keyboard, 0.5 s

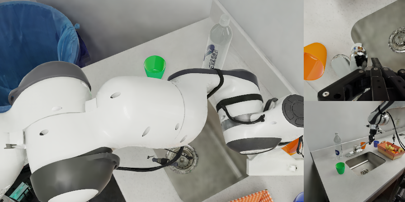R 284 910 361, 0 99 16, -100 0 0, 0. Camera 1041, 0 87 49, 100 0 0

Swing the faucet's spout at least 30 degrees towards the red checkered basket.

> a22 r79 s2 z40
